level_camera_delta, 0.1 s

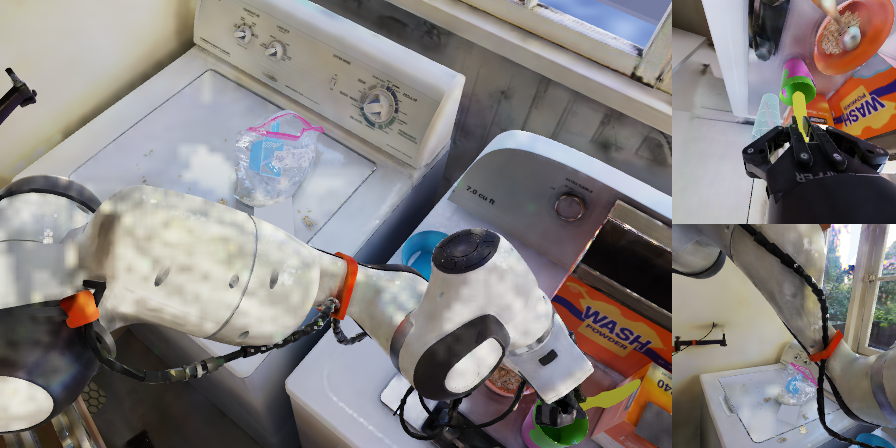R 324 757 200, 56 79 -25, 38 2 92, 17. Camera 934, 0 84 54, 100 0 0

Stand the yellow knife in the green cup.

R503533499501502499484
